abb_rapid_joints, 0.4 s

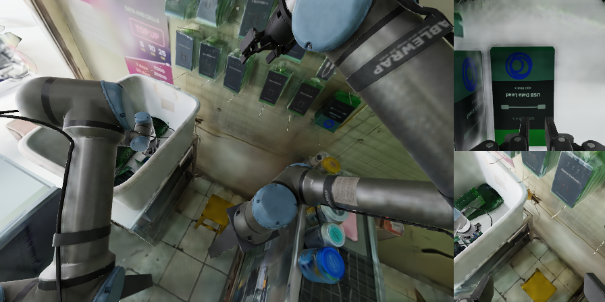R joints -72 -54 -110 -79 84 15, 370 -353 435, 48 3 -88, 2 -100 -2, 88. L joints -104 -157 -86 -29 89 303, 611 7 -274, 0 0 -100, 68 -74 0, 19. Camera -59 -40 663, 49 -36 -80, -37 -91 19
T_ROB_R: MoveAbsJ [-71.7,-53.9,-110.1,-79.4,84.1,15.4], vmax, fine, tool0;
T_ROB_R: g_MoveTo 87.6;
T_ROB_L: MoveAbsJ [-104.4,-156.6,-85.8,-29.2,89.2,302.8], vmax, fine, tool0;
T_ROB_L: g_MoveTo 18.6;

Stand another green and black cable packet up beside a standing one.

T_ROB_L: MoveAbsJ [-104.7,-160.4,-82.9,-28.4,89.1,302.6], vmax, fine, tool0;
T_ROB_L: g_MoveTo 18.7;
